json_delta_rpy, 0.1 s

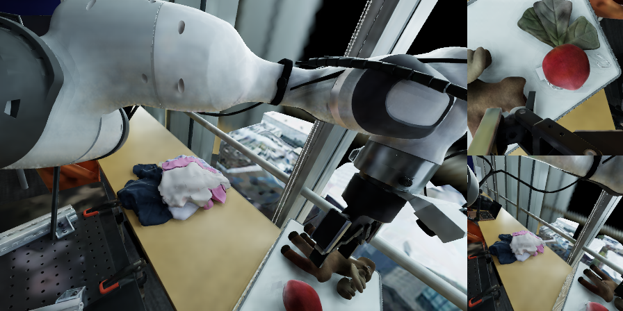R 618 -415 284, -24 -8 -97, -95 23 22, 88. Camera 310 -425 578, 60 62 -51, 78 -59 21

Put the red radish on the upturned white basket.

{"done": true}
